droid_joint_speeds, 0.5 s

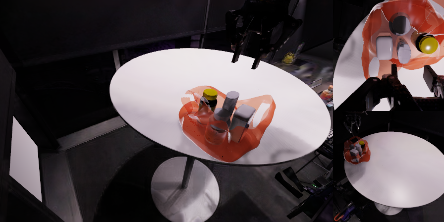R joints 1 2 19 -131 3 132 95, 485 169 216, 0 0 -100, 97 23 0, 43. Camera 282 521 350, 64 -44 -63, -54 -84 4

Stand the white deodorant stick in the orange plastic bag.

done
